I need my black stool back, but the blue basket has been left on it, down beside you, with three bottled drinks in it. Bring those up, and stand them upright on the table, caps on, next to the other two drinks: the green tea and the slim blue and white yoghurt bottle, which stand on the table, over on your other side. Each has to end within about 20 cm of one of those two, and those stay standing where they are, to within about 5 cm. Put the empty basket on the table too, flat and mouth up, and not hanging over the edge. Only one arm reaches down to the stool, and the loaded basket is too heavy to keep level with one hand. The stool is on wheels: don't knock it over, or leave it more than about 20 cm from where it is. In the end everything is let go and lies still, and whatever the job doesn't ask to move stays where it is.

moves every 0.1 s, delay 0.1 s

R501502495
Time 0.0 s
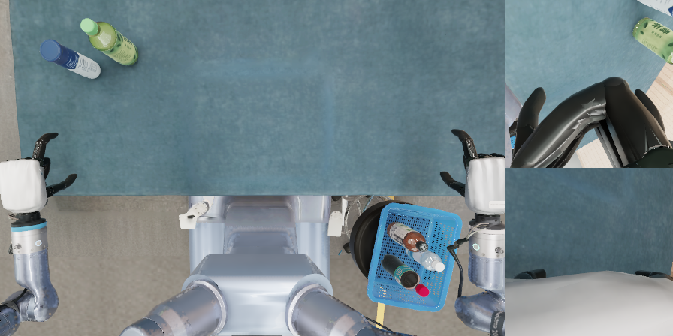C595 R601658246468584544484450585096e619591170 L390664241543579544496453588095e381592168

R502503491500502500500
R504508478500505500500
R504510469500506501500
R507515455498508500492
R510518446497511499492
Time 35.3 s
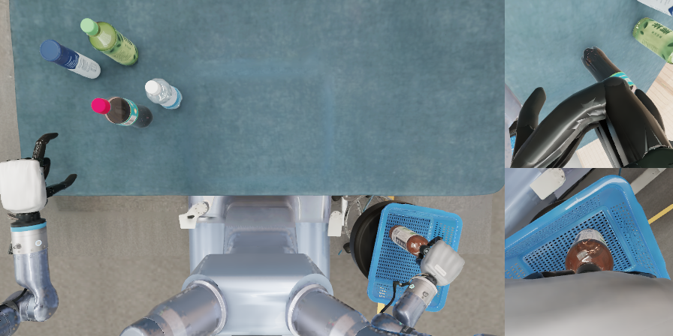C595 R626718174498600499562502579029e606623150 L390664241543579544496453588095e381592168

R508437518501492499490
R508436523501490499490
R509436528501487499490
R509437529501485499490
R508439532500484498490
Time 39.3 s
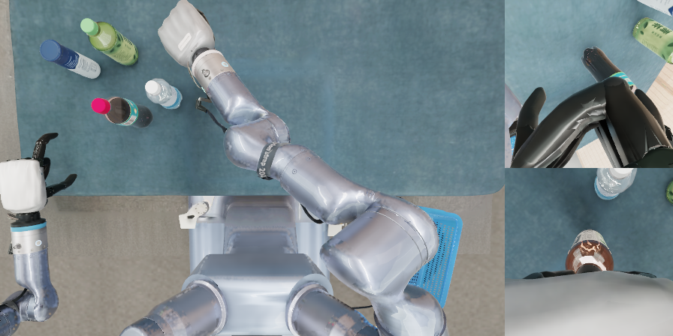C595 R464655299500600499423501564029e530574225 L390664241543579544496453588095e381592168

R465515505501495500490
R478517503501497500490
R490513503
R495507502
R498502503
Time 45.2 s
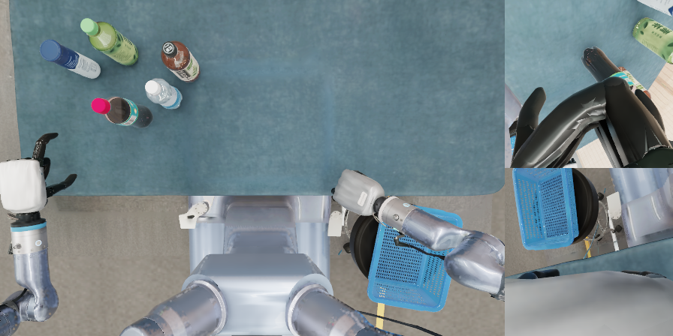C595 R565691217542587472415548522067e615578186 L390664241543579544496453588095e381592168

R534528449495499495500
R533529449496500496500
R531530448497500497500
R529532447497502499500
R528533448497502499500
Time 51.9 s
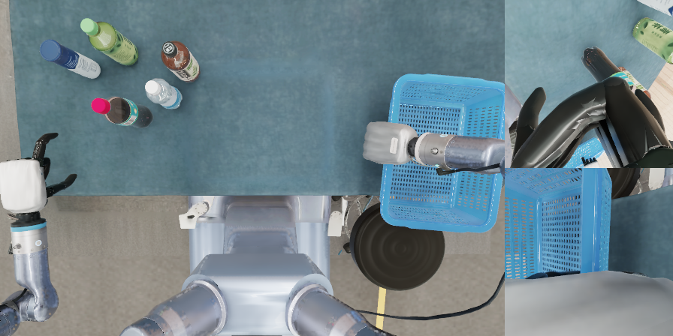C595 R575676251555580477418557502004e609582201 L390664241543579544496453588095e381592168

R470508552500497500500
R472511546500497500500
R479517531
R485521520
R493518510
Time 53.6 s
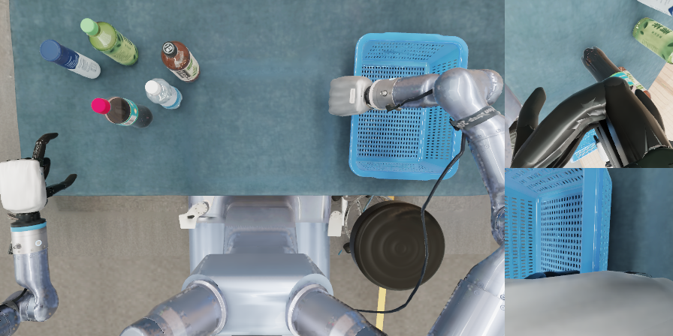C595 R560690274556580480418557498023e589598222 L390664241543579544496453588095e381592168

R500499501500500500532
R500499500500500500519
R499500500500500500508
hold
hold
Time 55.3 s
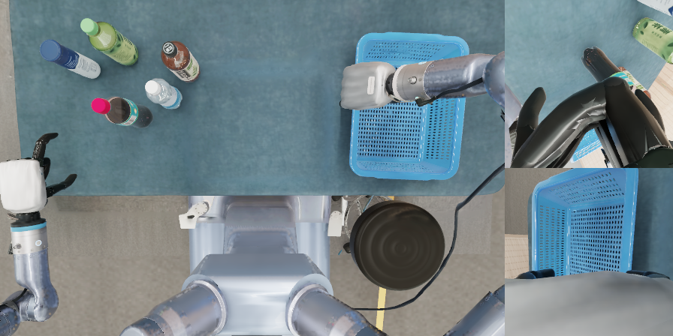C595 R561663274557580480418558498079e592582221 L390664241543579544496453588095e381592168

R500497500
hold
hold
hold
hold
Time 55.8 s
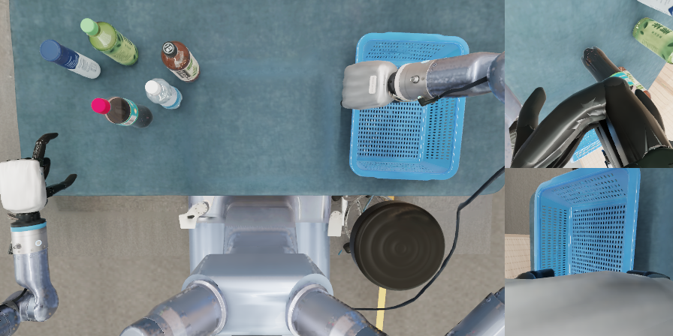C595 R561662274557580480418558498079e592582221 L390664241543579544496453588095e381592168

hold
hold
hold
hold
hold
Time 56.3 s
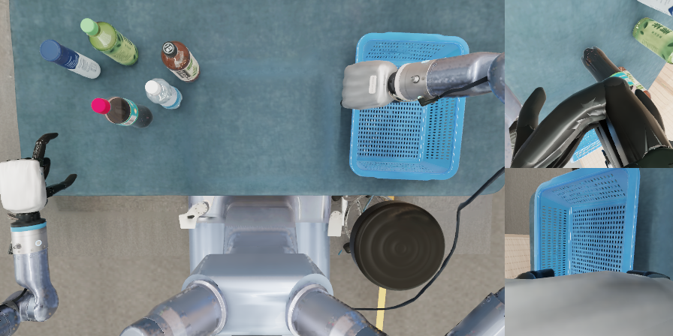C595 R561662274557580480418558498079e592582221 L390664241543579544496453588095e381592168

hold
hold
hold
hold
hold
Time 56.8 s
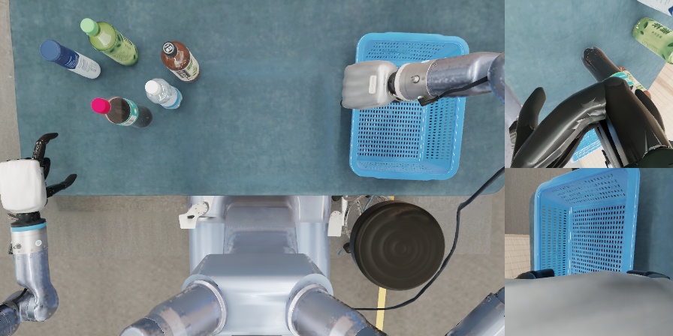C595 R561662274557580480418558498079e592582221 L390664241543579544496453588095e381592168

done
